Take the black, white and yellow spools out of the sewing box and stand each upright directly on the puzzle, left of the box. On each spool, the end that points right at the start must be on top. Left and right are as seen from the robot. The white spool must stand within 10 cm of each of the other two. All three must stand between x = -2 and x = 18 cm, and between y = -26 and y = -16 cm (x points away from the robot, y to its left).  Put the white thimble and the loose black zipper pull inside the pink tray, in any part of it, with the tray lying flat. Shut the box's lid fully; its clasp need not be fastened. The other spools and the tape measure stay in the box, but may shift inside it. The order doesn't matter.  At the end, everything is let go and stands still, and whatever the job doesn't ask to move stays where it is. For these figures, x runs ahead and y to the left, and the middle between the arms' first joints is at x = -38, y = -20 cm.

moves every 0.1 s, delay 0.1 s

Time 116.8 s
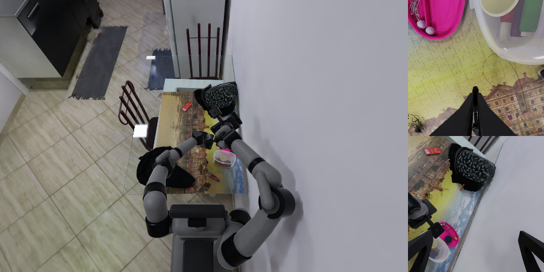C559 R526718402502560580580451535089e553662291 L511824418520598497464505407005e452742350

hold
hold
hold
L514497502502496495500
L527494503504492490500
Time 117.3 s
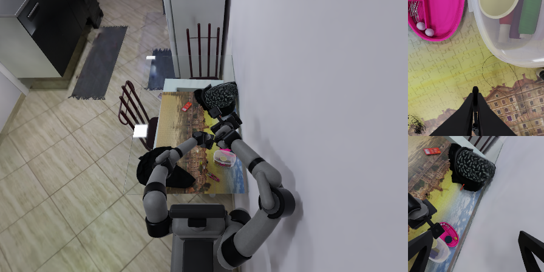C559 R526718402502560580580451535089e553662291 L512824418522598497466505406005e452743350

L540491504506490484500
L545487506507488482500
L544490506506488485500
L543494503505491487500
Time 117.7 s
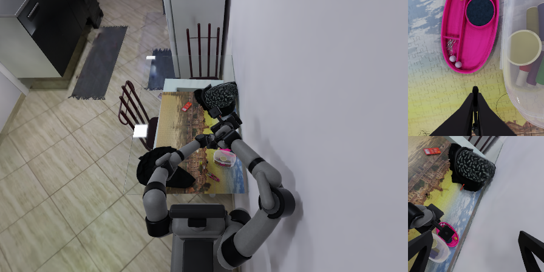C559 R526718402502560580580451535089e553662291 L528821420541591510484518403005e453748349

L539498501503495491500
L531503501502497495500
L523505502
L520504502
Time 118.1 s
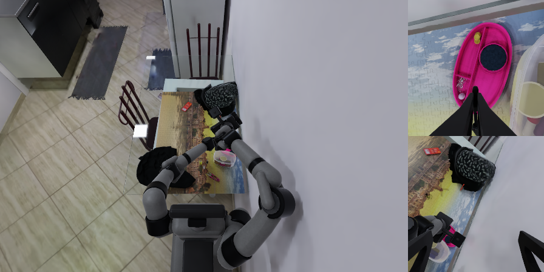C559 R526718402502560580580451535089e553662291 L540823419547587514490521403005e460751348

L516501503
L513499502
L507498502
L503499503
